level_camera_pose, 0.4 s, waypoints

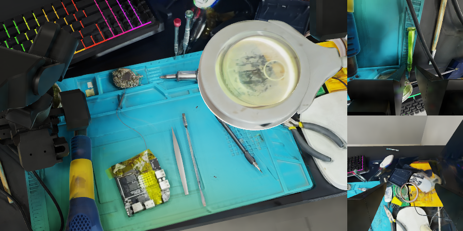R 258 545 460, -12 66 75, 99 0 16, 86. L -242 756 357, -31 94 16, -91 -24 -34, 17. Camera 792, 0 89 45, 100 -1 0
R564636365488566575599500516086 L440689339469594516409476466017

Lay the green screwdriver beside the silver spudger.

R564636365488565575599500516086 L438693340470594515409476466016
